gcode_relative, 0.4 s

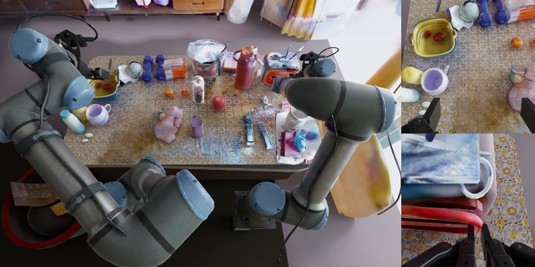R 671 -566 97, 57 -1 -82, -1 -100 0, 10. L 375 337 418, 49 0 -87, -2 -100 -2, 88. Camera -183 -45 1019, 49 0 -87, 0 -100 0

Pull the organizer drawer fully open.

T1 G91 G1 X-5.3 Y0.7 Z0.0 A0.0 B0.0 C0.0 S0.0
T2 G91 G1 X0.0 Y0.0 Z0.0 A0.0 B0.0 C0.0 S87.6
